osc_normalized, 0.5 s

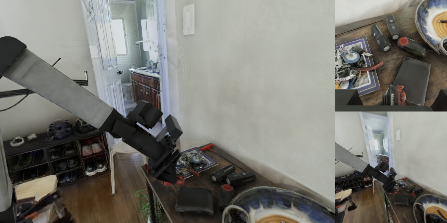R 404 36 73, 69 -19 -70, -30 -95 -4, 38. Camera 218 -370 438, 40 86 -33, 90 -44 -6

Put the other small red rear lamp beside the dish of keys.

[-0.168, 0.267, -0.204, -0.011, 0.025, 0.289, 1.00]
